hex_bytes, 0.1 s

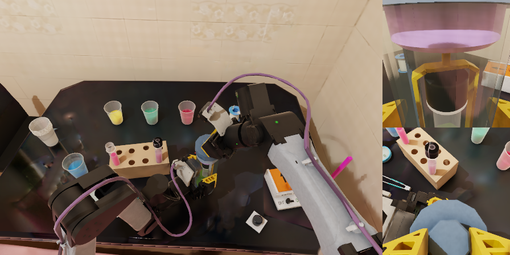R 50 525 390, -57 72 39, 57 0 82, 32. L 45 660 387, 78 0 62, 62 0 -78, 68. Camera 788, 0 77 64, 100 0 0

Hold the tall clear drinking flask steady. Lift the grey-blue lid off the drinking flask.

80F7FE7F7800800800FFF800800800800800800B57
